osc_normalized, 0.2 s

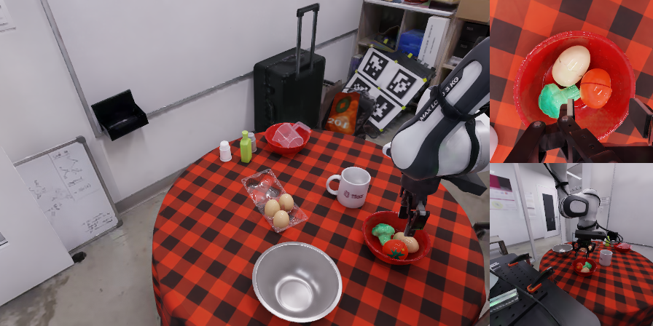R 433 -118 116, -7 8 -99, -58 81 11, 59. Camera 302 505 750, 58 -51 -63, -69 -72 -4

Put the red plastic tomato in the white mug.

[0.005, 0.006, -0.003, 0.000, 0.000, 0.000, -0.34]
